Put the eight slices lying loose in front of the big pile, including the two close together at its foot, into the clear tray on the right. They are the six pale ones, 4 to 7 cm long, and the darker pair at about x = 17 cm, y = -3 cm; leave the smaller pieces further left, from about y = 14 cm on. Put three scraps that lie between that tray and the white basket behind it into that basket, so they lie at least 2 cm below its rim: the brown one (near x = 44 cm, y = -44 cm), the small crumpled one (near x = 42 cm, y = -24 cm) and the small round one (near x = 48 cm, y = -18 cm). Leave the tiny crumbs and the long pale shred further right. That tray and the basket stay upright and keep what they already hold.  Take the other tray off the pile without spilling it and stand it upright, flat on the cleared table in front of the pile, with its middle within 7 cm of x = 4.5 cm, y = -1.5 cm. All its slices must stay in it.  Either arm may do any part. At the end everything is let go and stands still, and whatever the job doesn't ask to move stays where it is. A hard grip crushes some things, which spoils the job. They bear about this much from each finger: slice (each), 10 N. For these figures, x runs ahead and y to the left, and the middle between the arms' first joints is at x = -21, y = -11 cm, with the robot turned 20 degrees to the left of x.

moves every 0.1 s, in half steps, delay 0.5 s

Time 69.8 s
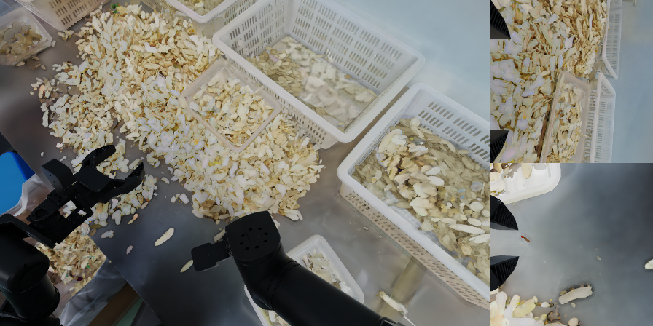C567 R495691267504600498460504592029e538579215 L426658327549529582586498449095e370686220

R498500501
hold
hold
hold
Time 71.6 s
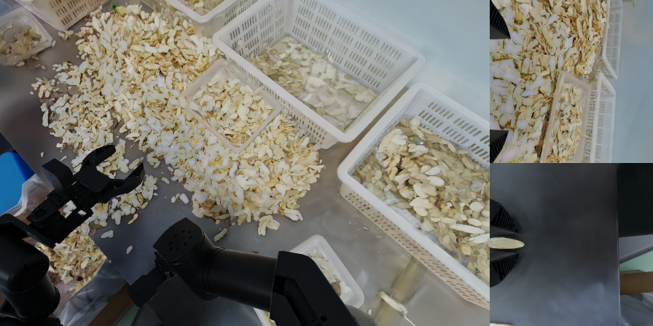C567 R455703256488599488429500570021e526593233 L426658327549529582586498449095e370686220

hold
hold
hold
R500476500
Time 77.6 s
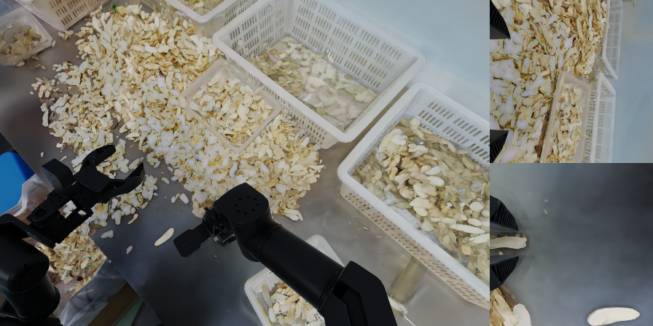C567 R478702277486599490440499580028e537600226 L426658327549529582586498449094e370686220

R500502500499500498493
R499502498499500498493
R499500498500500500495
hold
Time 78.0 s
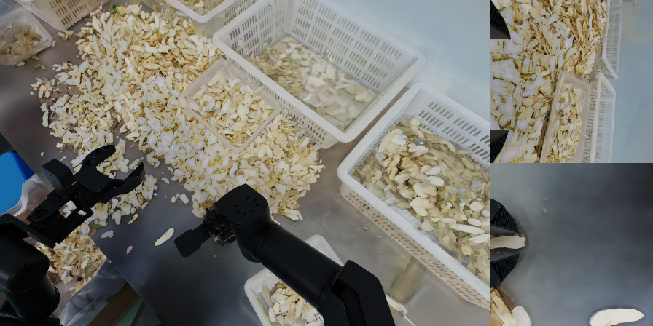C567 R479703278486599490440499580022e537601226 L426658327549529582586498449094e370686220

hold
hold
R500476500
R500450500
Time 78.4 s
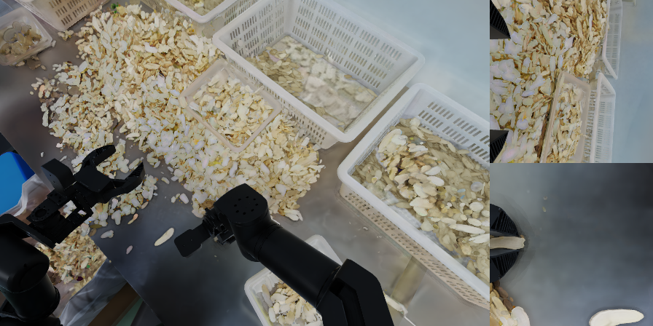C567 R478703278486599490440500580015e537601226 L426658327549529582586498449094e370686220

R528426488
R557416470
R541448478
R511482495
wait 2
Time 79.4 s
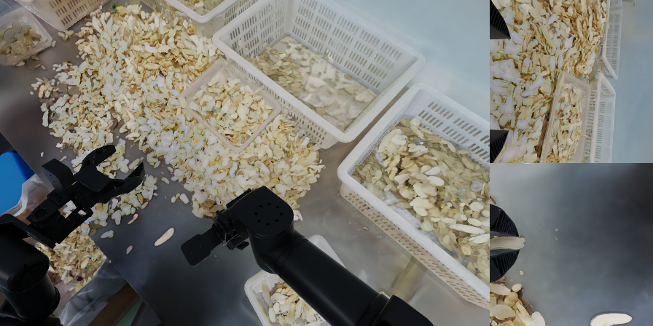C567 R486689273486599490440500580014e544593216 L426658327549529582586498449094e370686220

R618496432495494493500e543478418
R630496406494492495500e545482397
R618498383493490500500e544490381
R595504367492490506500e537504376
R565508364491488511500e528518380
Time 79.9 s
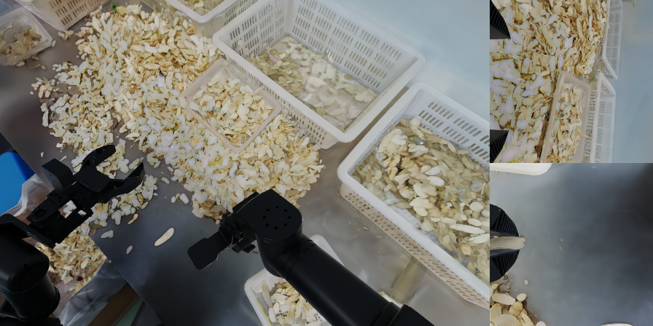C567 R492688269488599489439501579014e546592212 L426658327549529582586498449094e370686220

R533512374493486515500e520528393
R510514395496486515500e513534410
R495512420498488514500e506532435
R494508453499494508500e502522462
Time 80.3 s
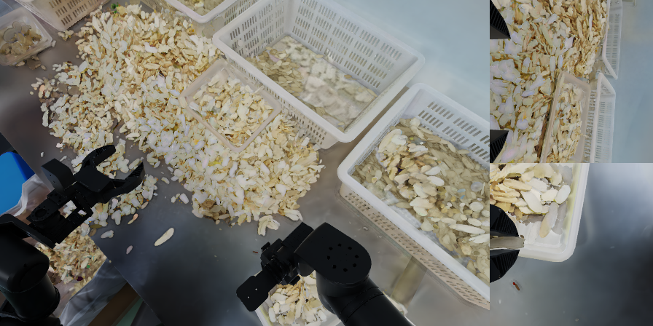C567 R516688248490598484433506574014e555590191 L426658327549529582586498449094e370686220

R498502484e501508487
hold
hold
hold
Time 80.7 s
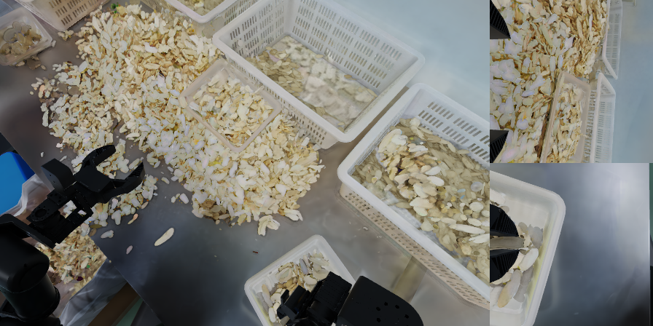C567 R522690224482596478426502567014e559595171 L426658327549529582586498449094e370686220

hold
R500512500
R500524500
R502530499
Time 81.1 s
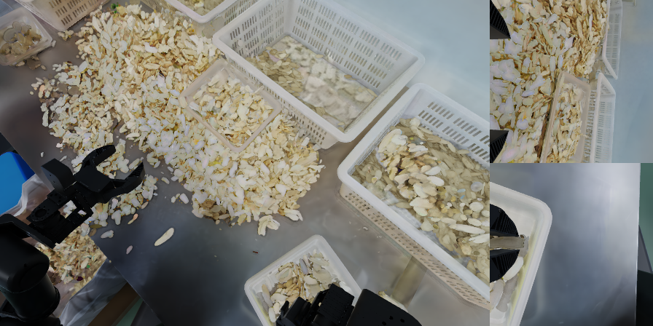C567 R522691220480595477425500566014e559597167 L426658327549529582586498449094e370686220

R503526500
R500514500498500501511
R500506500498500501511
R500476500500500500508
R500450500
R470430524503500500508
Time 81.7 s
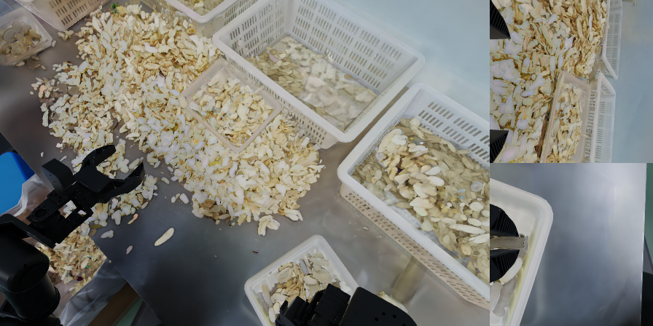C567 R522695220480595477424500565014e559597169 L426658327549529582586498449094e370686220

R441422541503500500508
R433416547502498499506
R433418547
R462452529
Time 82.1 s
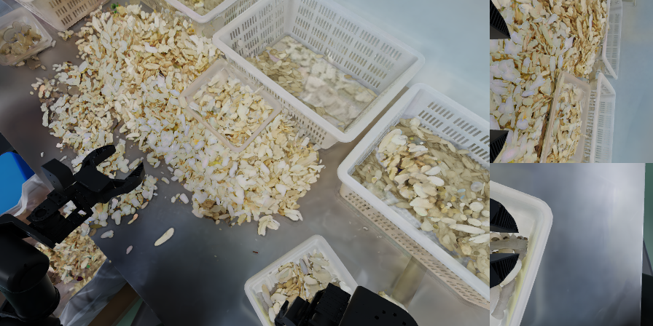C567 R522693220480595476424501565024e559596169 L426658327549529582586498449094e370686220

R491486509
hold
hold
hold
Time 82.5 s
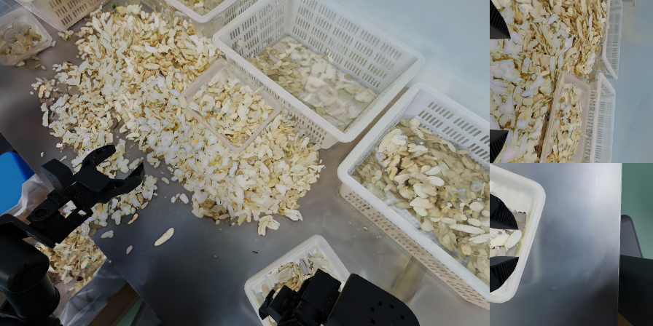C567 R511677227479595476425500566031e557588173 L426658327549529582586498449094e370686220

R502502506e499498506
R507506524498502494500e495492528
R512512548498506487500e487484558
R506520571497506482500e479484585
R490530593499504481500e469492612
R459540609501502484500e458508632
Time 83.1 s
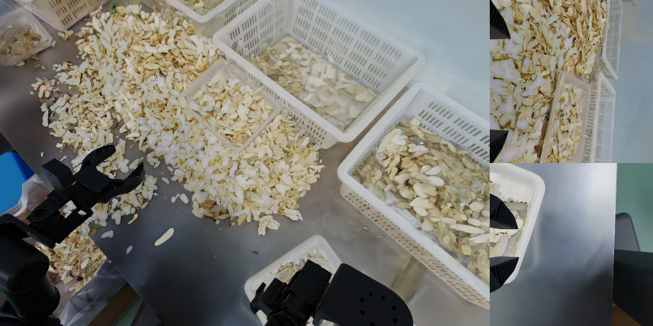C567 R508673230480595477424500565031e555584177 L426658327549529582586498449094e370686220

R421548617500500490500e446528643
R381558616500498497500e433552645
R340564603502496506500e423570637
R309562583502498513500e416584620
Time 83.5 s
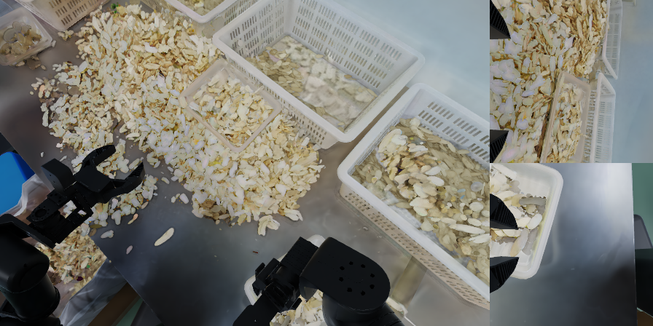C567 R510676241489597476427509568031e552582190 L426658327549529582586498449094e370686220

R295552559499500520500e413590598
R297540535497502524500e415588577
R321528516496504522500e424576556
R360516503495504521500e441560534
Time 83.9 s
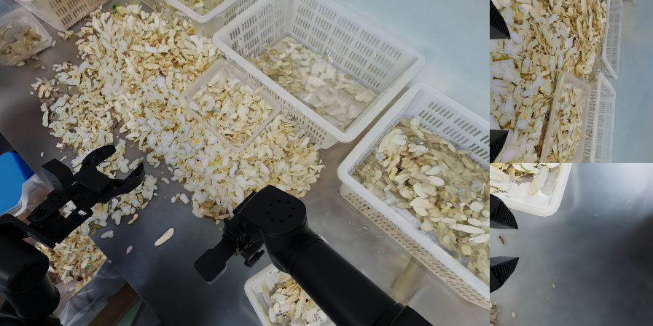C567 R492686265496597477428513568031e540588217 L426658327549529582586498449094e370686220

R414506499495502513500e464538518
R467502501e486516508
R491500501
hold
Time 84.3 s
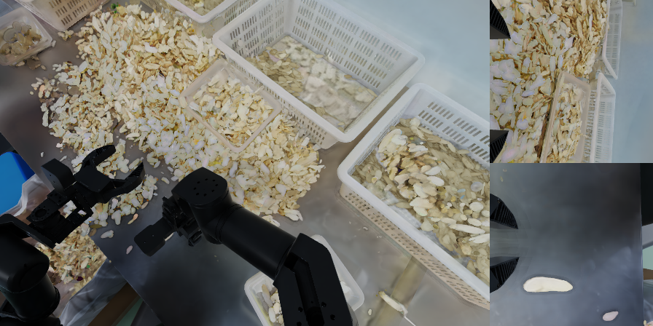C567 R452696276484596477427504568031e523604237 L426658327549529582586498449094e370686220

hold
hold
R497512500501502502500
R497524500
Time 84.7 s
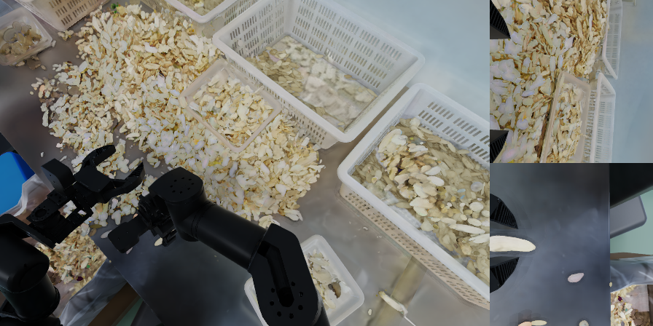C567 R437698276477594475427500569031e516611241 L426658327549529582586498449094e370686220

R500532497499504498500
R500528497
R500516497500502500495e505524497
R502506499500500500495e507518495
R499500498500500500493
R500500500500500500493
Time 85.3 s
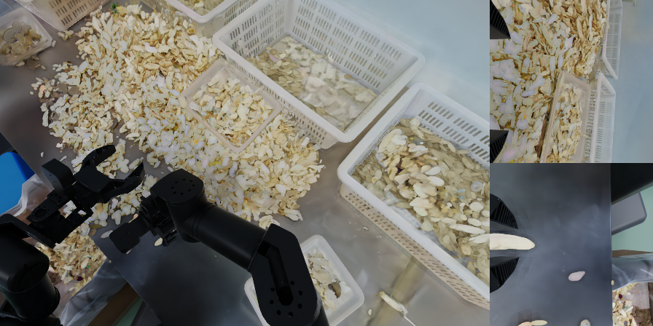C567 R437700276476594476428500570031e516612241 L426658327549529582586498449094e370686220

R500500500500500500493
R500500500500500500493
R500500500500500500494
hold
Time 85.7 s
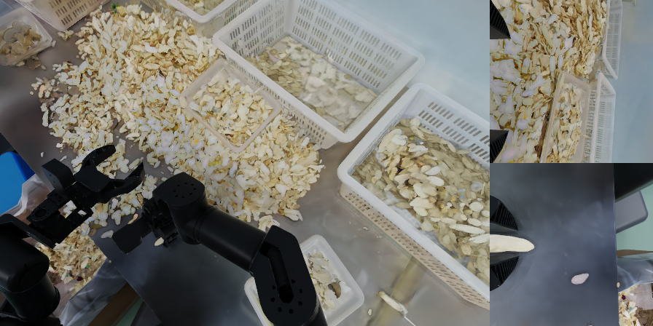C567 R437703275476594476430500571027e516616241 L426658327549529582586498449094e370686220

hold
hold
hold
R500476500
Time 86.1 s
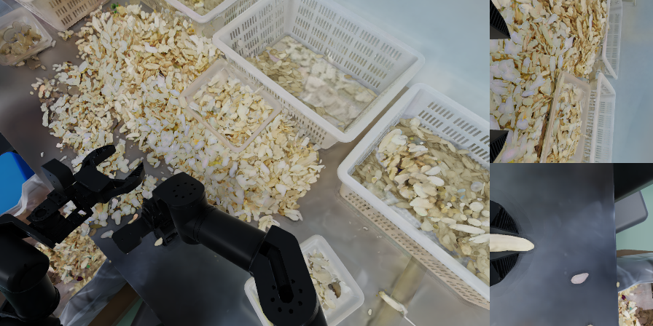C567 R437703275476594476429500571020e516615241 L426658327549529582586498449094e370686220

R500450500
R531424493
R564416480
R547448487e548478471
R510480498e515500490
R495498496
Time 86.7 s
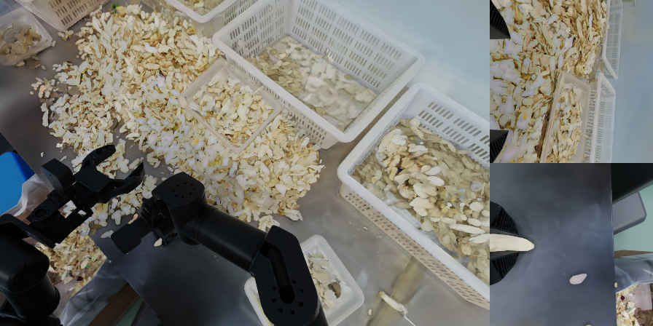C567 R437699275476594475430501571019e519613239 L426658327549529582586498449094e370686220

hold
hold
R506500498e507500495
R526498499501500502500e521502485
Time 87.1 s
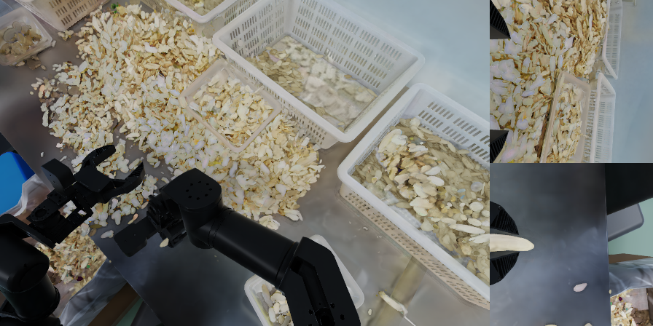C567 R445688273476594476430500571019e526608236 L426658327549529582586498449094e370686220

R555498498e541504471
R583496496501500504500e557506455
R604498488e568508440
R624500479501502504500e576510424
R636502463e578510409
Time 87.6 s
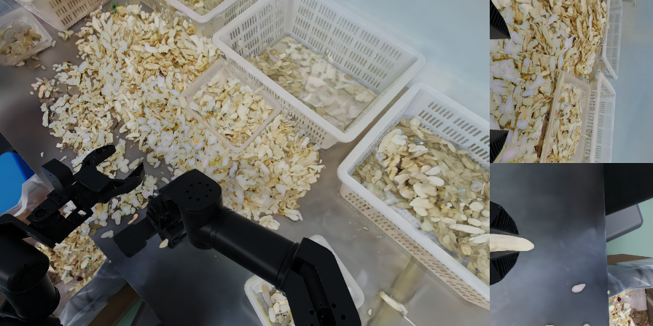C567 R446688273476594476429500571019e527608234 L426658327549529582586498449094e370686220

R647502448500502503500e576510395
R647504431e569510383
R647508416e559508375
R639508405e547506372
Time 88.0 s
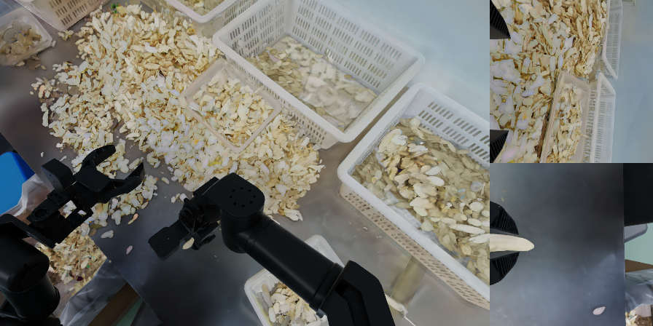C567 R465688271473594477429497571019e539610224 L426658327549529582586498449094e370686220

R629510395500500497500e534506371
R613510389e522504375
R595506392498500497500e510502385
R579506400e501500401
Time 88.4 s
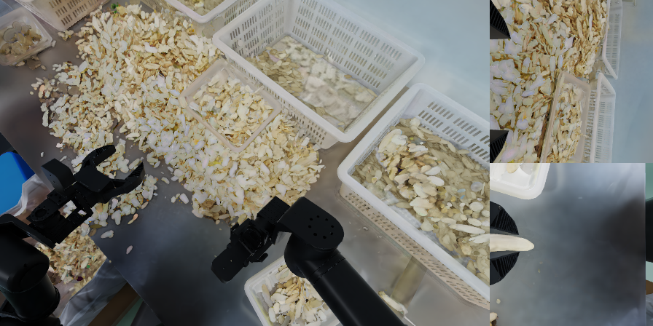C567 R495688259472593477430496571019e553612203 L426658327549529582586498449094e370686220

R558504415499500498500e497498419
R540504435498500497500e495498440
R521502461e495498465
R507500485e498498484
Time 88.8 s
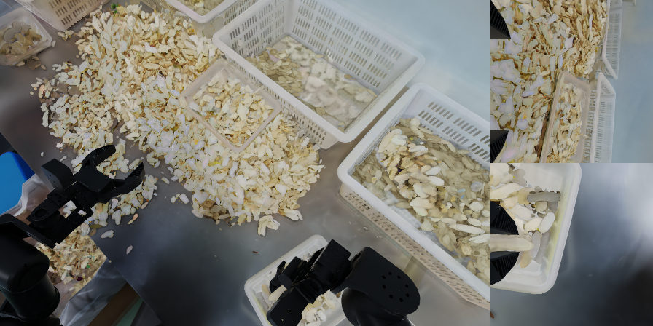C567 R521690237474594477429497570019e560613177 L426658327549529582586498449094e370686220

R502500496
hold
hold
hold
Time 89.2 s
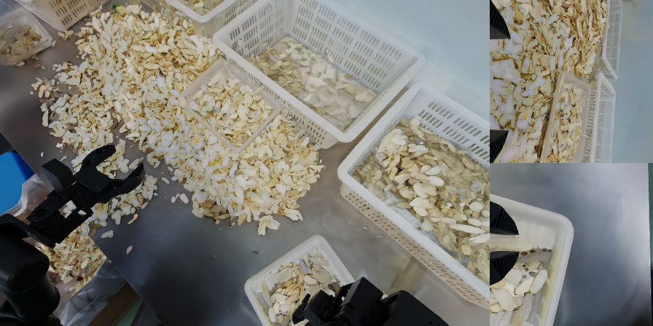C567 R532691222476594476429500571019e559612162 L426658327549529582586498449094e370686220

R500512500
R500524500
R499528498
R500518497500502500511
R500508497500500500511
R499478498500500500508
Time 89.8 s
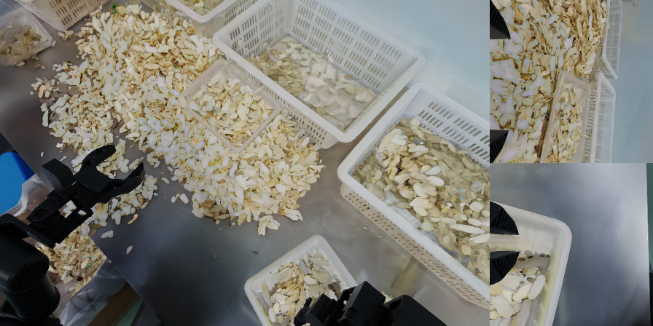C567 R533691221476594476429500570019e559613161 L426658327549529582586498449094e370686220

R499452498
R525428483
R550420460
R538452474
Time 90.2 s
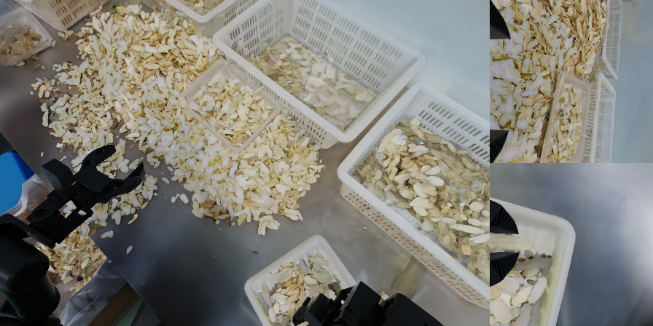C567 R533695221476594476429500571023e559613161 L426658327549529582586498449094e370686220

R513486498
hold
hold
hold
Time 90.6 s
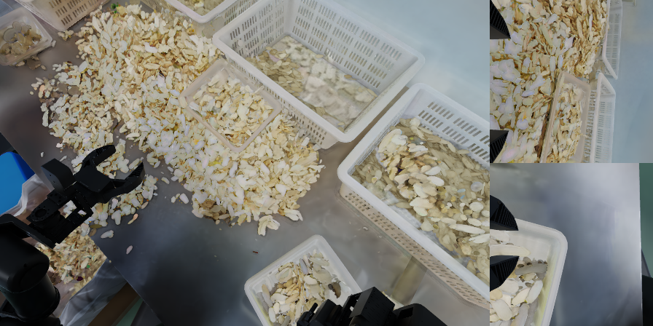C567 R536685217476594475429500570029e559612157 L426658327549529582586498449094e370686220

L500496500500500500460
L500494500500500500460
L500492500500500500460
L500496500500500500460e492498506
L500496500502500499469e491498501
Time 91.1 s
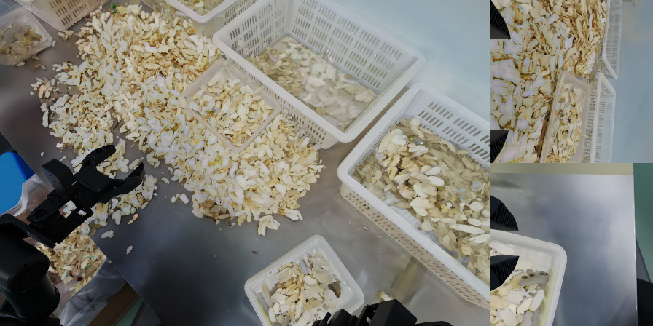C567 R539681215476594476429500571029e558611153 L426658327549529582586498449094e370686220

L495500503500498500479
L497504502500500500490
hold
hold
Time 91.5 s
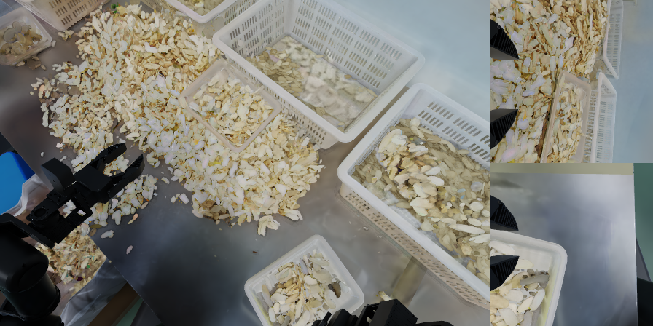C567 R539681215476594476429500571029e558611153 L426658327550529582586498449053e370686221

hold
hold
L510494503503502500500e501500509
L538476515508510501500e504498529
